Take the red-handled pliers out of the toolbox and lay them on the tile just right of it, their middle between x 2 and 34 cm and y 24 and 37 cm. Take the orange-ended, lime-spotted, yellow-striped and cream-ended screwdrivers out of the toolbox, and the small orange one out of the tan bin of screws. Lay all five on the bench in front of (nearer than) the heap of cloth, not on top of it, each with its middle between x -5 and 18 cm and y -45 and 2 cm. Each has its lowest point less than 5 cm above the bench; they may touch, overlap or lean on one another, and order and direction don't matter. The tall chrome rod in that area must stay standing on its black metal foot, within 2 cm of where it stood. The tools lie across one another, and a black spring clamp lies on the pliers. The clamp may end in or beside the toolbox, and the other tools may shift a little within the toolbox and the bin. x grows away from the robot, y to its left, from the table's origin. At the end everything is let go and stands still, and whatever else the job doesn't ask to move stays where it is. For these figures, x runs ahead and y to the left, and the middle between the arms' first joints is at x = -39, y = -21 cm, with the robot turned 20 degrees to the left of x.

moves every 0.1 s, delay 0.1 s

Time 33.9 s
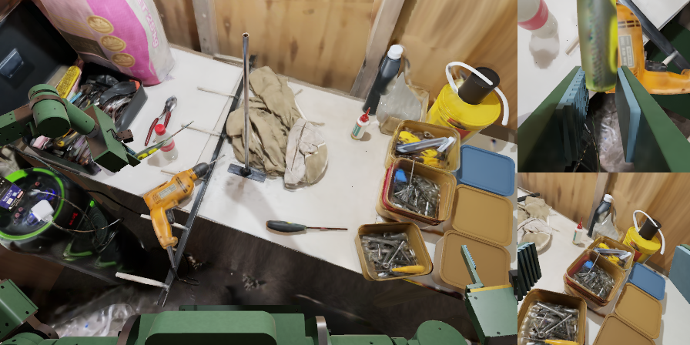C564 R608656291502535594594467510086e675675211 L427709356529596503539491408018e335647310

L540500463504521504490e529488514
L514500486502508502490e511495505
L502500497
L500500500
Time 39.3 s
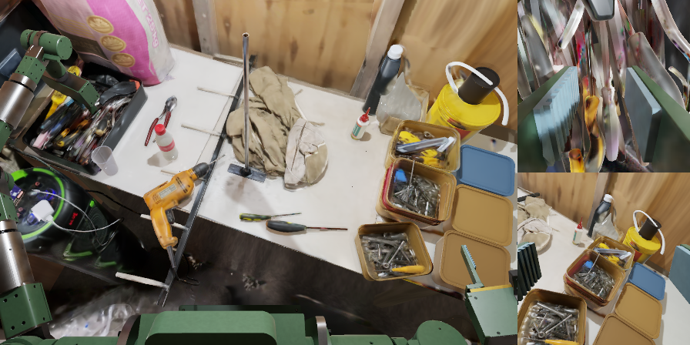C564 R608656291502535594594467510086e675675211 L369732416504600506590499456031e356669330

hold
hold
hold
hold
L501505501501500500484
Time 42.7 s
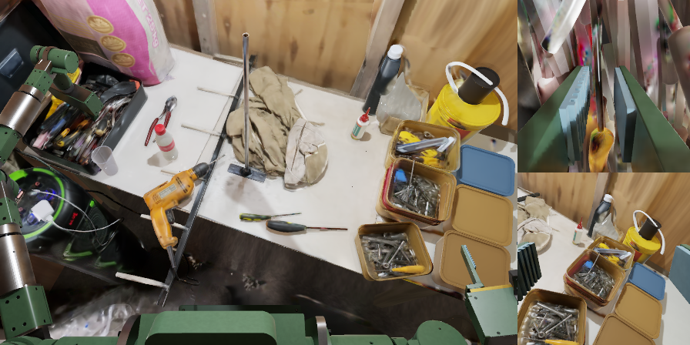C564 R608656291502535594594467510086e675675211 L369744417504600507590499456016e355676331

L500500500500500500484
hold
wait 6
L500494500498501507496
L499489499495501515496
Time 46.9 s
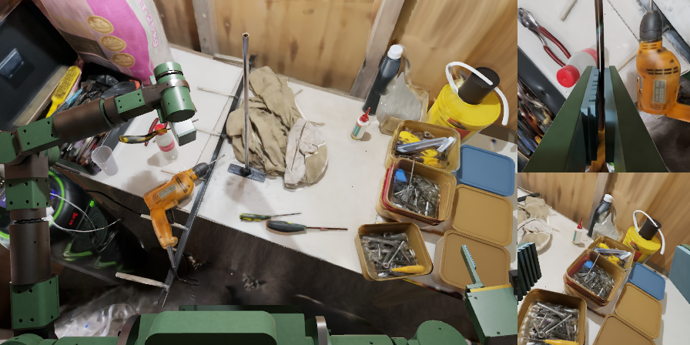C564 R608656291502535594594467510086e675675211 L455695372483596524540529413004e390648333

L562482414510525511497e563482487
L540489435508519508497e548488488
L521495462505511505497e528493492
L507498486502504502497e510497496
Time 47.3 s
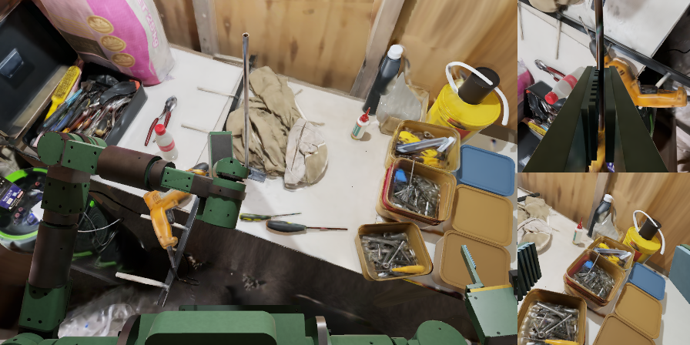C564 R608656291502535594594467510086e675675211 L479688340481589542505543410004e414641329

L501500497
hold
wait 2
L505508502497500500497e502504501
L521530506490501498497e509516505
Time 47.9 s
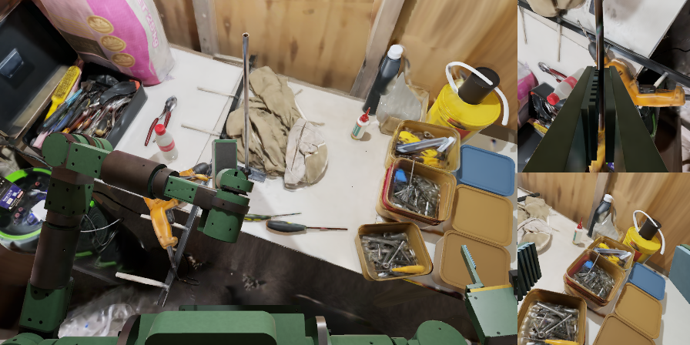C564 R608656291502535594594467510086e675675211 L480688338481588542503544410004e418642329

L540557510483503496497e518531508
L553578513478504494497e525542508
L560591515478503492497e530550506
L561595518481502490497e531554502
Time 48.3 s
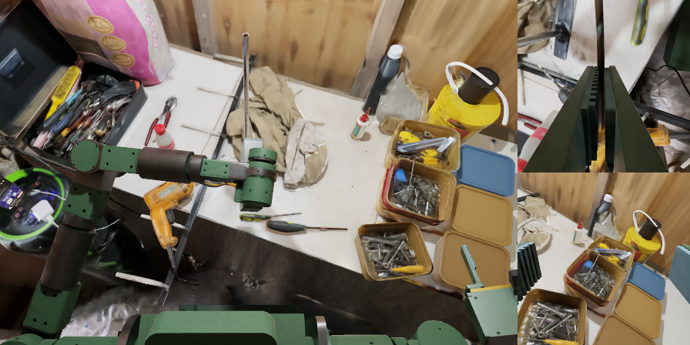C564 R608656291502535594594467510086e675675211 L499714343489598519501519402004e425654331

L556592519486502488497e529552498
L546581519491502489497e525547496
L534561516495501492497e521536494
L520537509498500495497e512522495
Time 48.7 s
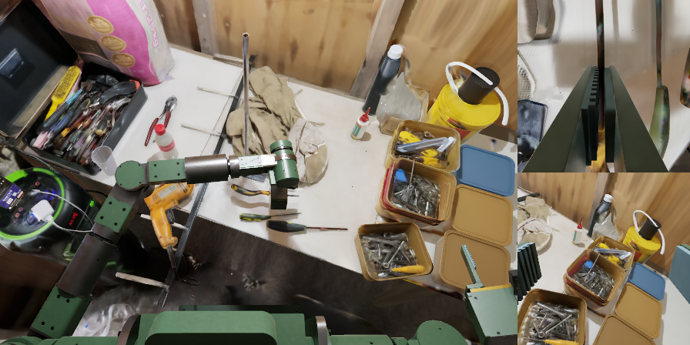C564 R608656291502535594594467510086e675675211 L520751352505600500499500400004e436674331

L507514502e503508499
L501503500
hold
hold
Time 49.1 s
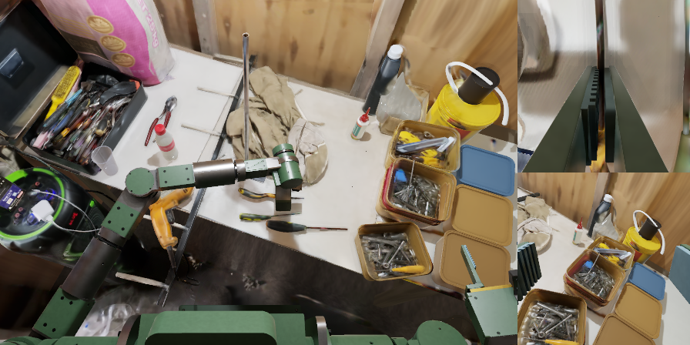C564 R608656291502535594594467510086e675675211 L524758353508600499499499400004e439679330

hold
L500494500500500500527
L499489500500500500527
L499488500500500500514
L499488500
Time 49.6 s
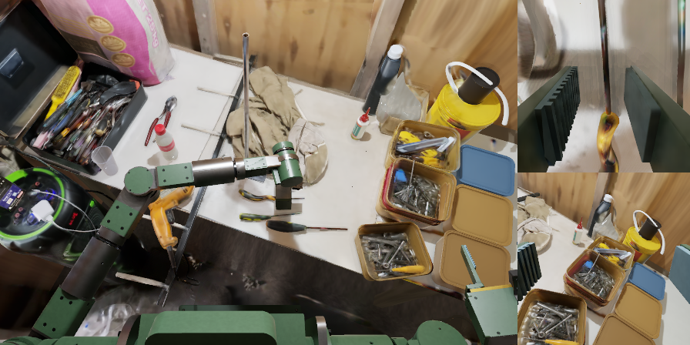C564 R608656291502535594594467510086e675675211 L524755353509600499499499400030e439678330

L499487500
L499487500
L499493500
hold
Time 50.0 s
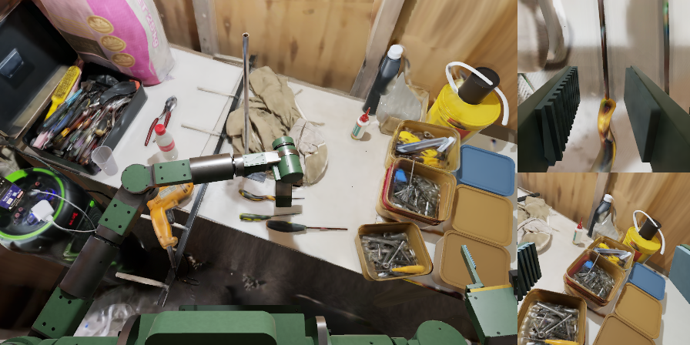C564 R608656291502535594594467510086e675675211 L524750353509600499498499400030e439675330

hold
hold
L497494497e497497501
L489475489501501502500e491488503
L479450481502502505500e486476504
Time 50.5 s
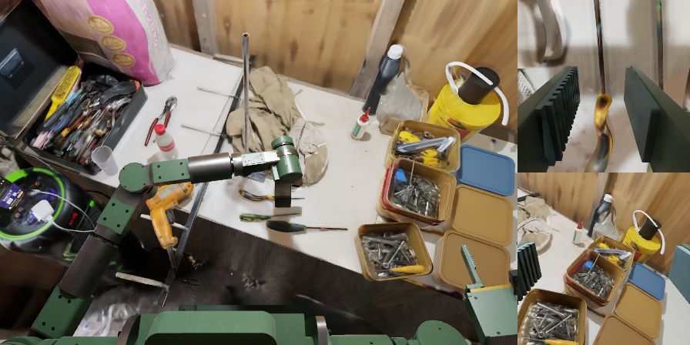C564 R608656291502535594594467510086e675675211 L522747351508600499498499400030e437672330

L468430477505503507500e481467503
L459417476509503507500e476461502
L453411477513503506500e474459500
L451413480516502505500e475461498
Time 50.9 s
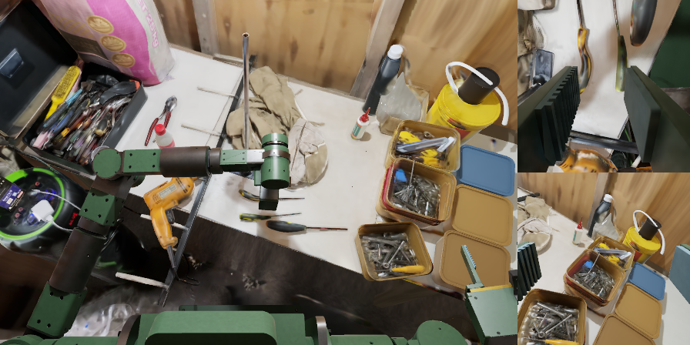C564 R608656291502535594594467510086e675675211 L507716341498600508494508401030e429659331

L454423484517501504500e478465496
L462440489515501503500e483472495
L477464494510500501500e489483497
L491486498504500500500e495494499
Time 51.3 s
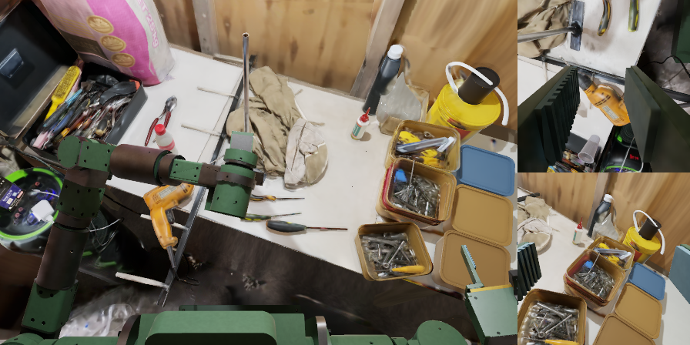C564 R608656291502535594594467510086e675675211 L490686335493595531491530405030e420646330

L498497500
hold
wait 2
L496501508499496499500e494502502
L485504529497487495500e479506507
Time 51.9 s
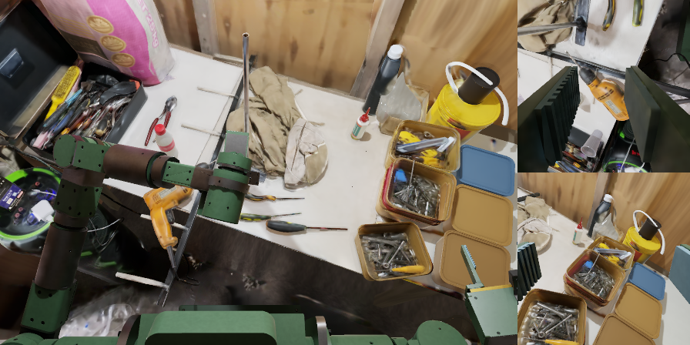C564 R608656291502535594594467510086e675675211 L488684335493594532492532405030e417645330

L467510555494476491500e459512512
L445518577492465489500e442518514
L422529590491457488500e430524512
L399541594490452488500e422529506
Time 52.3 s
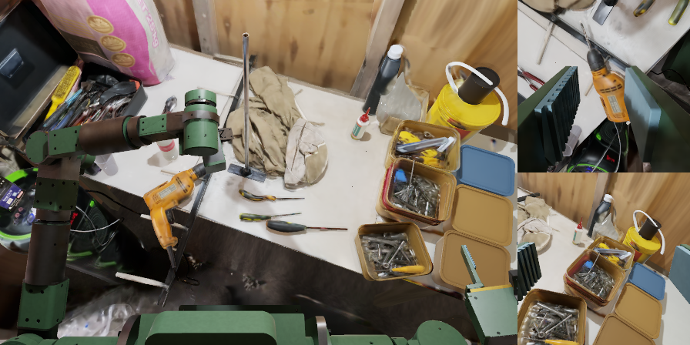C564 R608656291502535594594467510086e675675211 L470690361495598521536521409030e399651334

L378552587490449489500e419533499
L364560572492450492500e421535491
L362563551493454495500e429533485
L373559530494460497500e440529482
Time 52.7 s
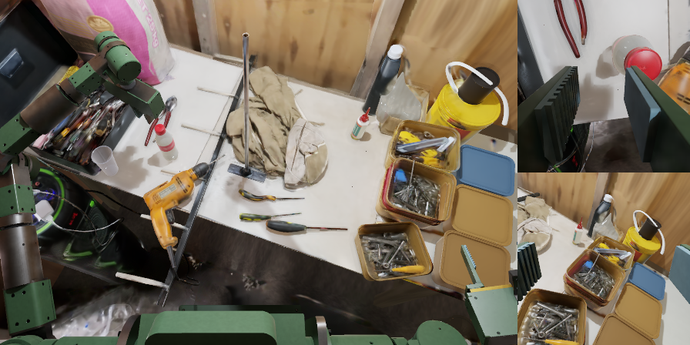C564 R608656291502535594594467510086e675675211 L417713396500600506590503457030e367664333

L398547514496469499500e456522483
L438529504497482500500e474513489
L477511500499494500500e491504496
L497501500
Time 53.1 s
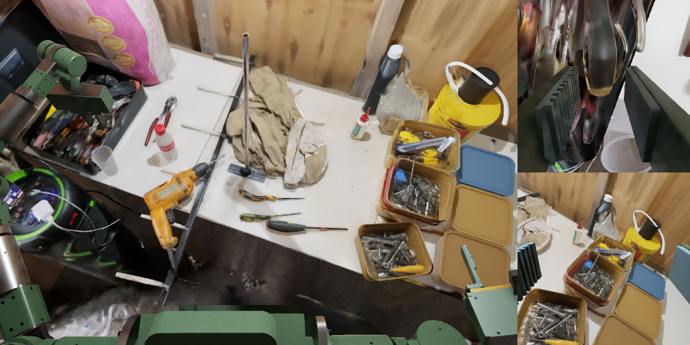C564 R608656291502535594594467510086e675675211 L381730401500600500600500494030e350672327

hold
hold
hold
R500500500500500500460 L500504500500500500508
R500500500500500500460 L500508500500499500508
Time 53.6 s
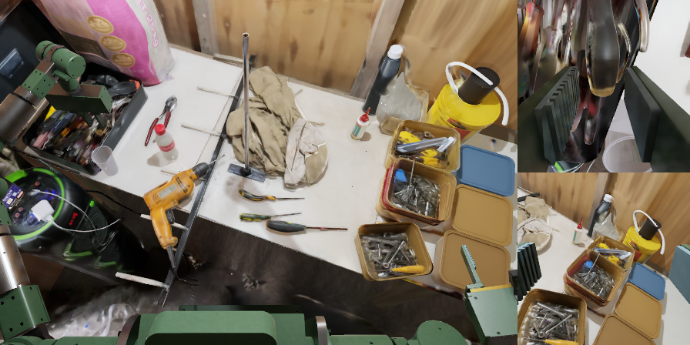C564 R608656291502535594594467510078e675675212 L381730401500600500600500494033e349673327

R500500500500500500460 L500508500
R500500500500500500470e504497513 L500507500
R500500500500500500484e504496515 L500506500
R499501500500500500494 L500506500
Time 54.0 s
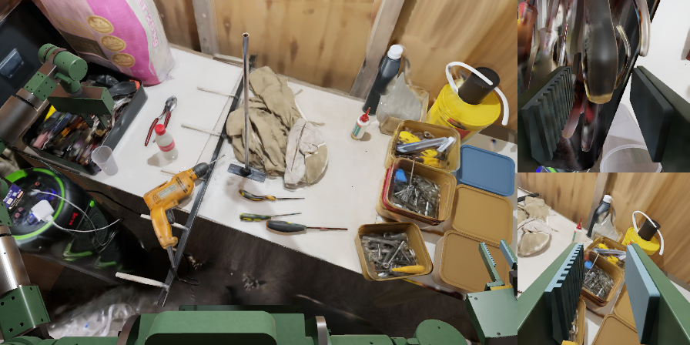C564 R608656291502535594594467510026e676674214 L381732402500600501600500495038e349674327

L500505500
L500505500
L500505500
Re503498511 L500504500
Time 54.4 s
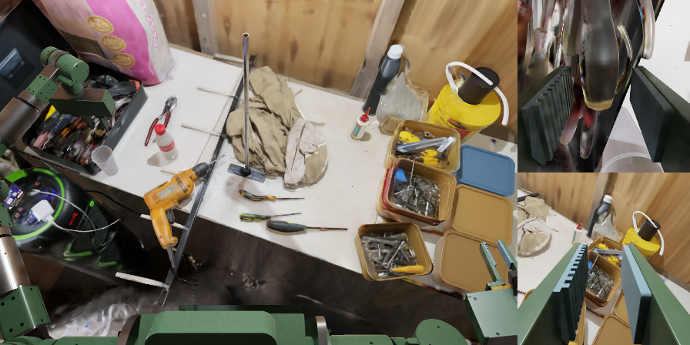C564 R608656291502534594594467510022e676674214 L381735402500600501600500495038e349675327

Re503498511 L500503500
L500503500
L500503500
L500502500
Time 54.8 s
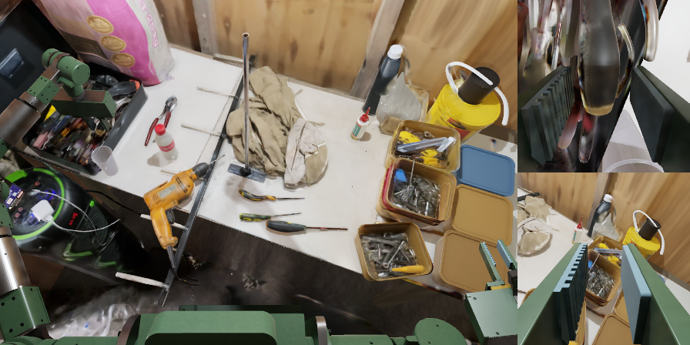C564 R608656291502535594594467510022e676673217 L381736402500600500600500495038e348676327

L499503500
L499503500
L500503500
L500503500
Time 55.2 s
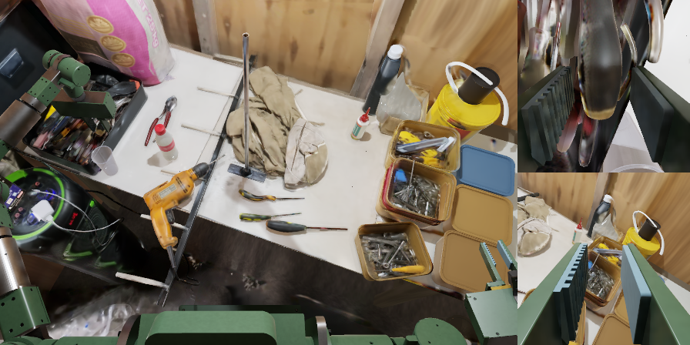C564 R608656291502534594594467510022e676673217 L381737402500600500600500495038e348676327

L500503500
L500503500
L500503500
L500503500
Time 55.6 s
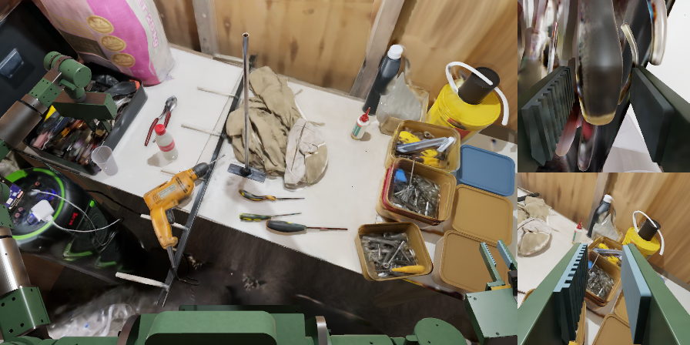C564 R608656291502534594594467510022e676673217 L381738402500600500600500495038e348677327

L500502500
hold
hold
hold
L500500500500500499462
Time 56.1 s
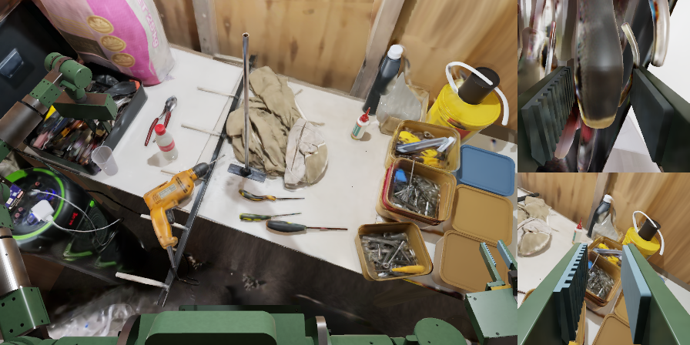C564 R608656291502534594594467510022e677673217 L381739402500600500600500495038e348677327

L500500500500500499462
L500500500499500500476
L500500500499500500477
L500500500500500500477
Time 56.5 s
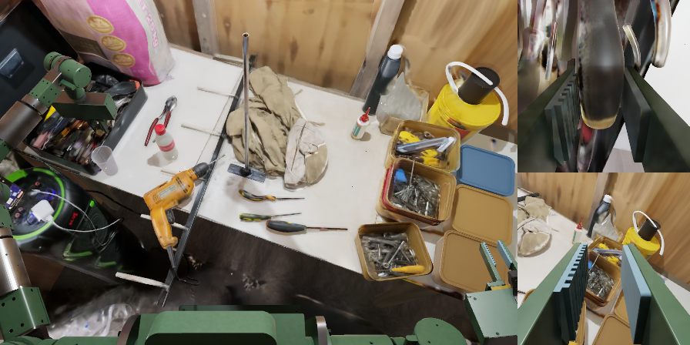C564 R608656291502534594594467510022e677673217 L381739402501600500600499496024e348677327

hold
hold
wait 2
L500494500501500500490
L500489500
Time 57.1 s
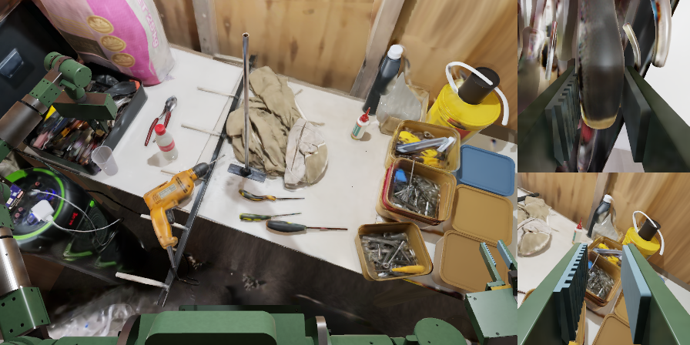C564 R608656291502534594594467510022e677673217 L381739402501600500600499496024e348677327

L500488500502500500490
L500487500
L500488496
L500490493501500500490
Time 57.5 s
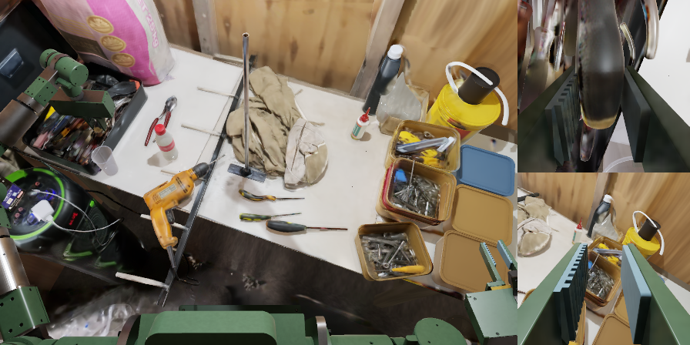C564 R608656291502534594594467510022e677673217 L381735401500600502600500495024e347675326

L500493491
L500496488
L500497488
L499497488499500500490
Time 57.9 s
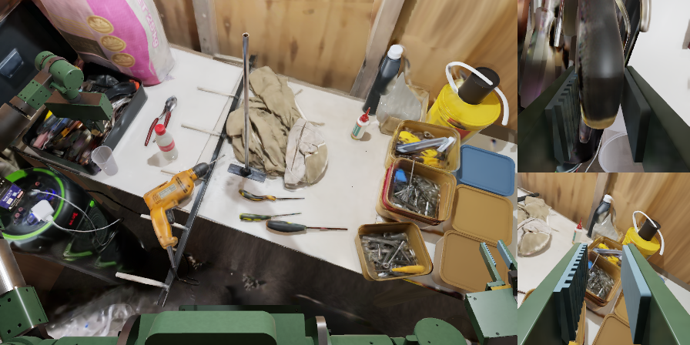C564 R608656291502534594594467510022e677673217 L381732397500600503600500495024e343674324

L499496488
L500496488
L500496487499500500490
L499497488
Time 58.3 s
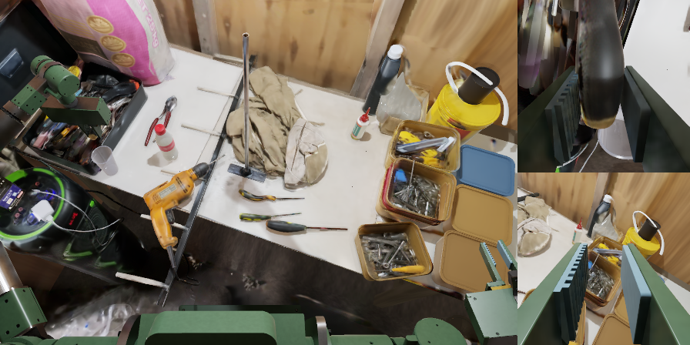C564 R608656291502534594594467510022e677673217 L381730391500600501600500495024e340674321

L499498493
L500498494
L500498492
L500498492499499500490
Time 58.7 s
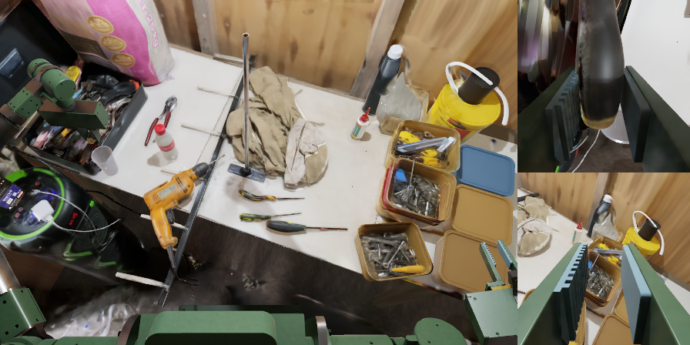C564 R608656291502534594594467510022e677673217 L381729388500600501600500495024e337674320

L500496491
L500493490
L499491491
L499490492
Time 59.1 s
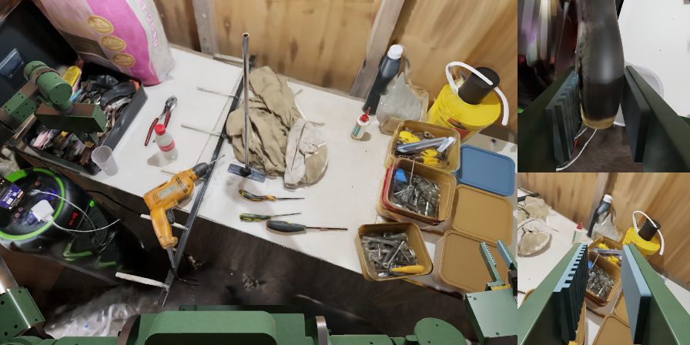C564 R608656291502534594594467510022e677673217 L381727384500600500600500495024e335673318

L500490493
L500490493
L500494496
L500498499
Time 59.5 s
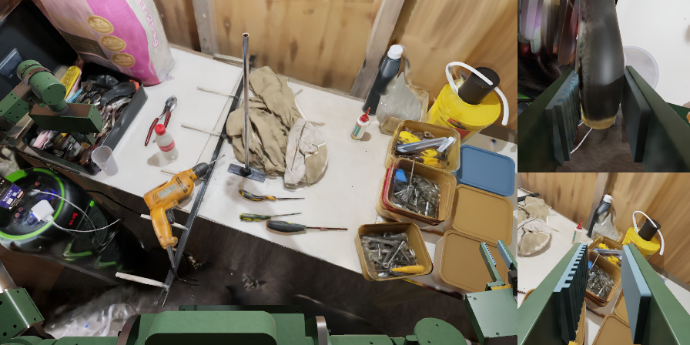C564 R608656291502534594594467510022e677673217 L381723381501600500600499495024e334672317

hold
hold
L515492499501505498490e504496503
L555472492505518495490e513487508
L599450476510534492490e524475514
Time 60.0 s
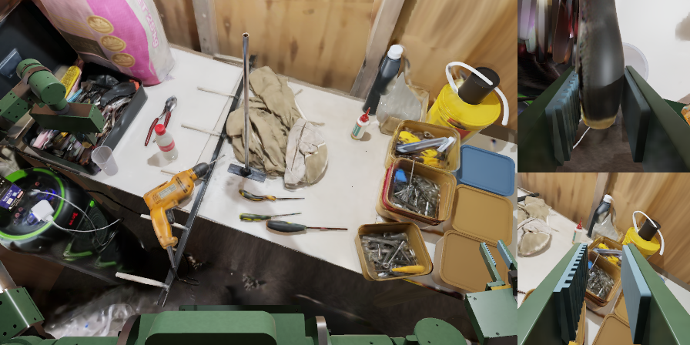C564 R608656291502534594594467510022e677673217 L387720380503600501599497488024e336669318

L625438450513546490490e532465516
L626438421514553492490e538460514
L609449401513553496490e541458512
L580467397511548499490e539460507
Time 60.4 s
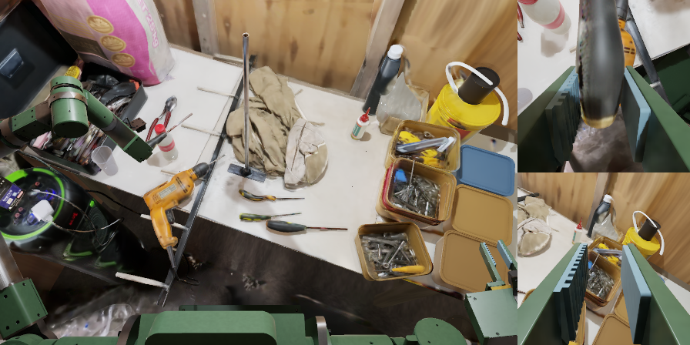C564 R608656291502534594594467510022e677673217 L437695354521597511567494426024e349656323

L549484412509538501490e531469503
L524495445505523502490e520481501
L508499480502508501490e508492500
L501499497
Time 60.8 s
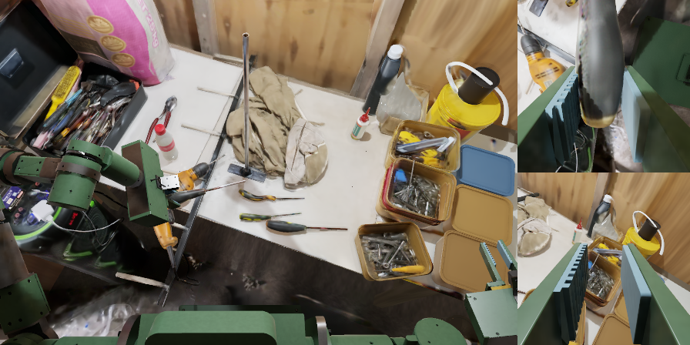C564 R608656291502534594594467510022e677673217 L456689323525596510525504403024e360644325

hold
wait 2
L508512508499501500490e505507505
L527543528497504499490e514525515
L543585546495507498490e524547525
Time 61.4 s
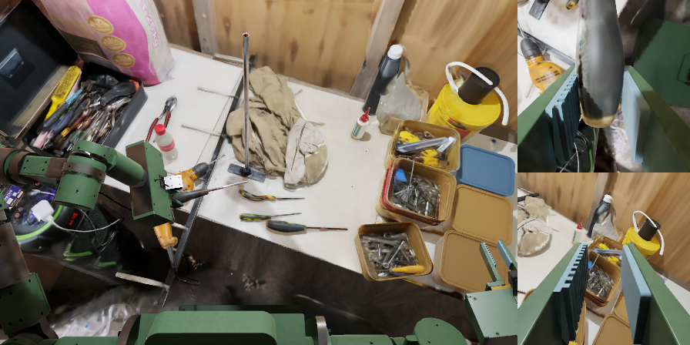C564 R608656291502534594594467510022e677673217 L460693326526596509523503403024e363648327

L547619550495510499490e530564527
L540635538498513500490e533570522
L529622519500514501490e528562514
L515581505500510501490e519541507
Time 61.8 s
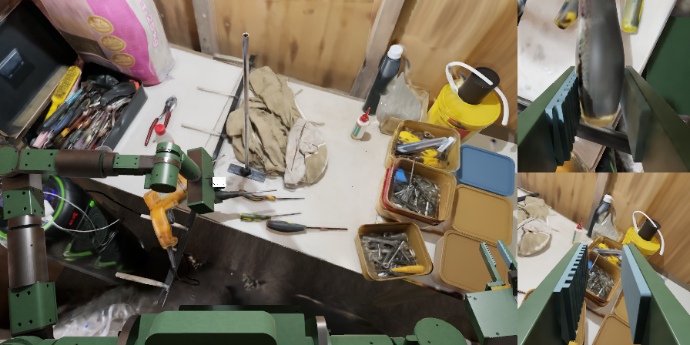C564 R608656291502534594594467510022e677673217 L477742345528596501506499400024e374670336

L506531500500504500490e507517502
L501505499
hold
hold
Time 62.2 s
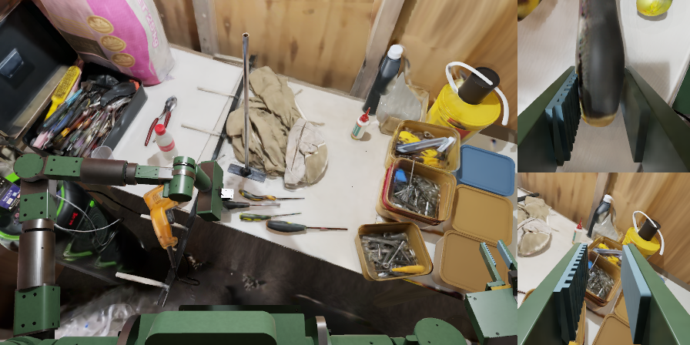C564 R608656291502534594594467510022e677673217 L480757345528596499500499400024e378680338

hold
L499494500500500500515
L497489500500500500515
L496487501500500500509
L496487501
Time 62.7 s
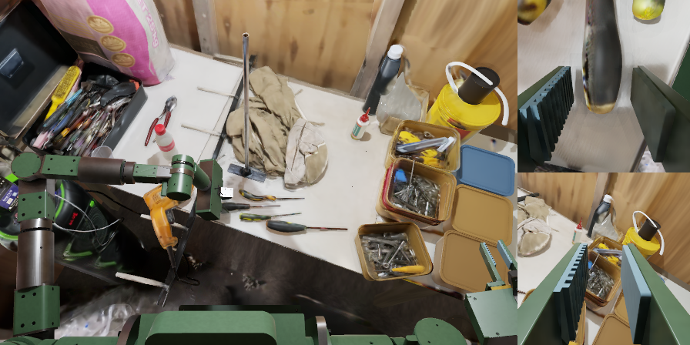C564 R608656291502534594594467510022e677673217 L479754345528596499500499400038e377678338

L496487500
L497487500
L496487500
L496487500
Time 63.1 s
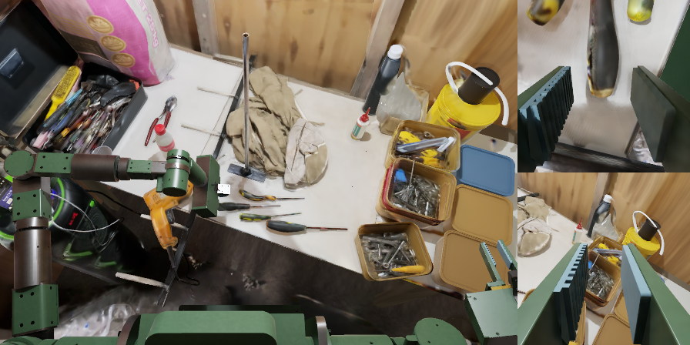C564 R608656291502534594594467510022e677673217 L478748345528596499500499400038e375675337

L496487500
L496487500
L497487500
L497487500
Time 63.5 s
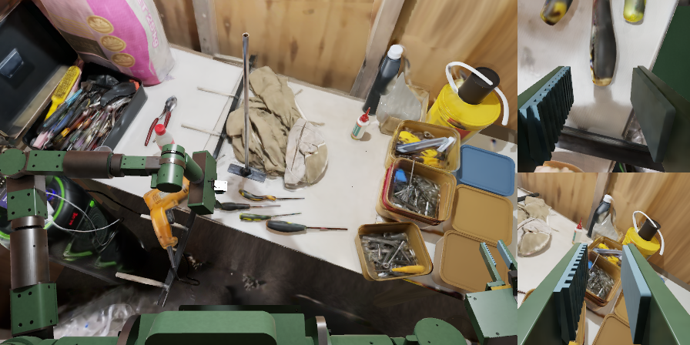C564 R608656291502534594594467510022e677673217 L476743345528596499500499400038e374672337

L498493500
hold
hold
hold
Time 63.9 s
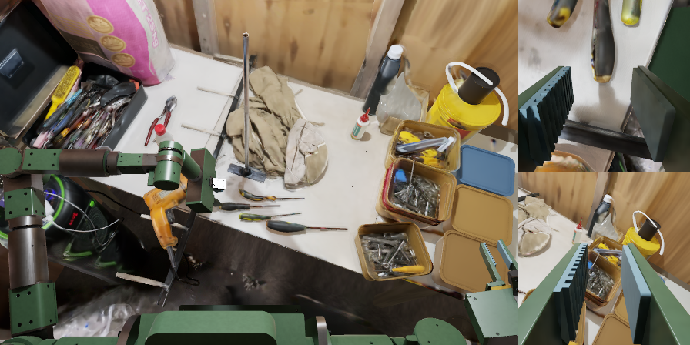C564 R608656291502534594594467510022e676673217 L476740345528596499500499400038e373670336

R500501501499499499500e500499501
R500503504496498497500e500496501
R499507508493498495500e499492500
R499512511491496493500e499488500
R499517514488494491500e499487501
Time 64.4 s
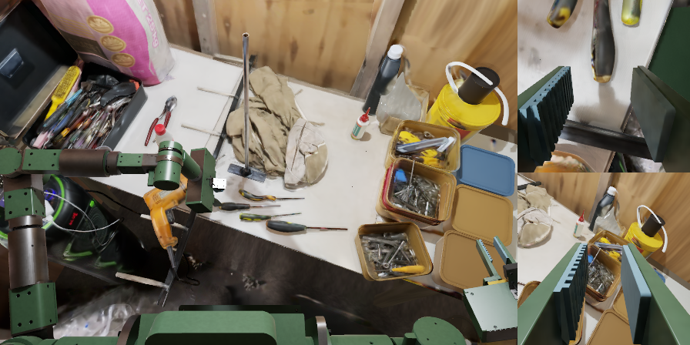C564 R608659293502541591592463515022e676670218 L476740345528596499500499400038e373670336

R499521516485493490500e498482503
R499525518483492488500e498478505
R500530519481490487500e498476508
R500535518480488487500e498476511
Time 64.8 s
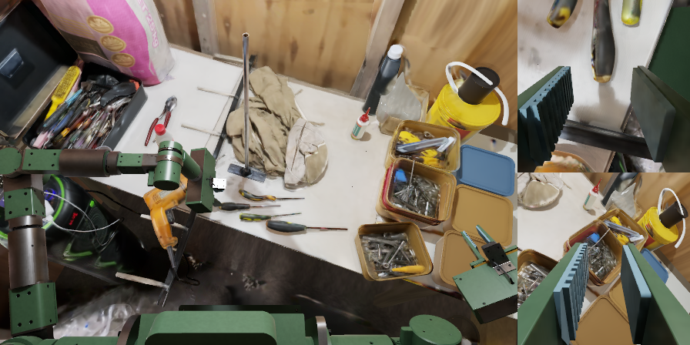C564 R607668300500560580581453535022e676663219 L476740345528596499500499400038e373670336

R500539517479486488500e497476514
R501543515478485489500e497475517
R501547513478484489500e497475521
R502550509478483490500e497476525
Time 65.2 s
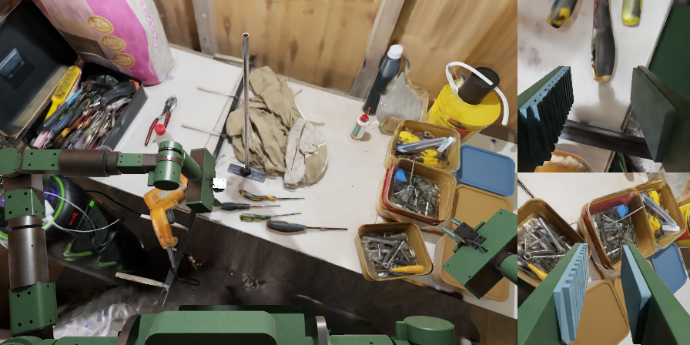C564 R607685308499582558560455566022e674653226 L476740345528596499500499400038e373670336

R503552505478483491500e497479528
R503553501478482493500e497481530
R503553496479482494500e497485531
R504551492481483495500e497489531
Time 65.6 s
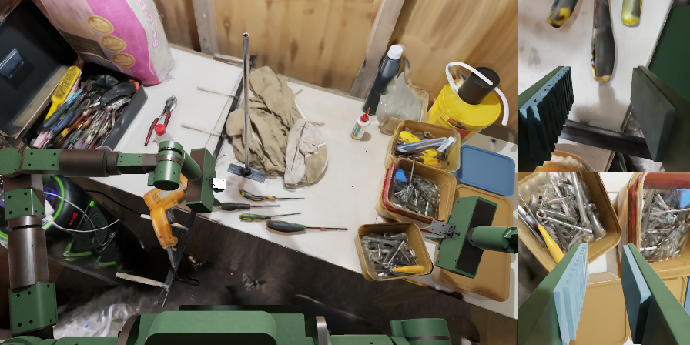C564 R609706310499596529533473590022e673644237 L476740345528596499500499400038e373670336

R504548490482484497500e497492530
R504544488483485498500e497495529
R504539485485486499500e497498527
R503533485487489500500e498500522
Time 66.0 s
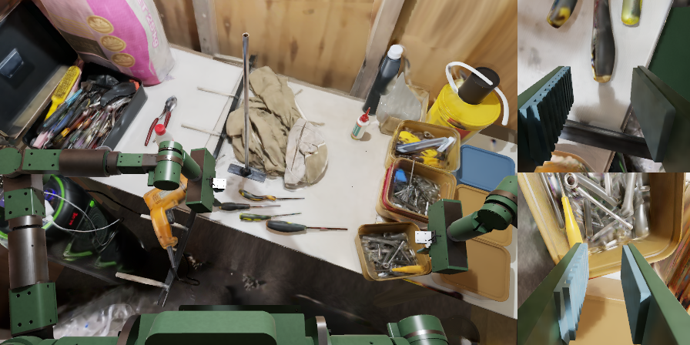C564 R610726306500600503509497600022e672641250 L476740345528596499500499400038e373670336

R503526488490491500500e498500519
R502520490492493500500e499501514
R501511494495496500500e499501508
R501504497e500500502
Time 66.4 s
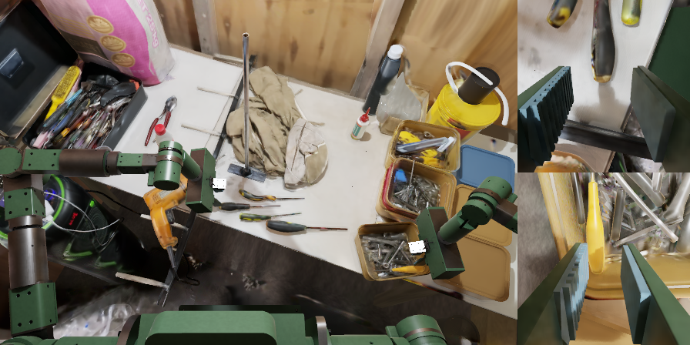C564 R611736301500599489497511599022e671641257 L476740345528596499500499400038e373670336

hold
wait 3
R500505497500499501500
R500509494501497501500
R500510495
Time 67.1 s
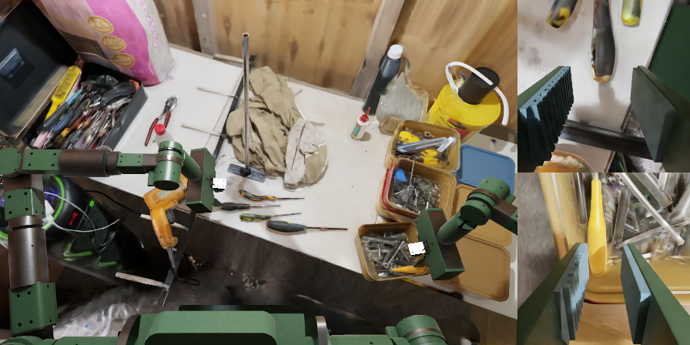C564 R612738300500599489494511599022e671641257 L476740345528596499500499400038e373670336

R500511497
R501507498
R501506499
R500508499
